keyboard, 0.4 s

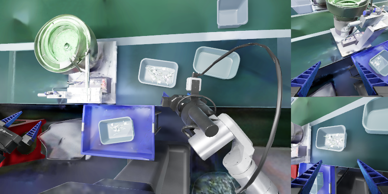R -22 736 42, -36 79 50, 90 43 -3, 103. L -624 654 -58, 32 59 74, 92 -2 -38, 103. Camera 853, -20 98 4, 98 20 0

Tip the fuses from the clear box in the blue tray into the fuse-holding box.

R> a54 r6 s57 k6 q10 j2
